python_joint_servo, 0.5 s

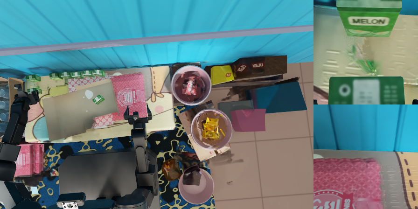R joints 1 6 -1 -114 -5 0 43, 447 -227 171, 94 1 -34, 2 -100 3, 99. L joints 42 -43 -52 64 64 18 -39, 585 402 68, 61 6 -79, 9 -100 0, 65. Camera 342 -328 1377, 9 0 -100, -8 -100 -1
right.servo_j([0.016, 0.107, -0.016, -1.983, -0.084, -0.002, 0.743])
right.gripper.move(0.099)
left.servo_j([0.740, -0.749, -0.914, 1.123, 1.119, 0.318, -0.674])
left.gripper.move(0.065)

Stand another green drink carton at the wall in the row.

left.servo_j([0.761, -0.708, -0.923, 1.029, 1.108, 0.283, -0.641])
left.gripper.move(0.067)
